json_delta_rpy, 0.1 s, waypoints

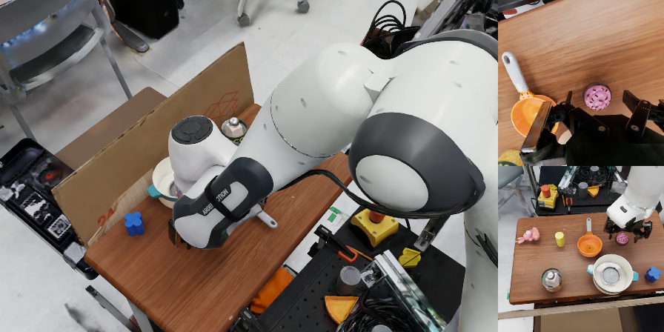R 525 89 26, 0 0 -100, 18 98 0, 88. Camera 89 405 954, 43 -44 -79, -72 -70 0

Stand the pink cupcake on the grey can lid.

{"arm": {"position": {"x": 2.0, "y": -0.2, "z": -1.4}, "rotation": {"roll": 0.1, "pitch": 0.3, "yaw": 0.3}, "grip": 0.40}}
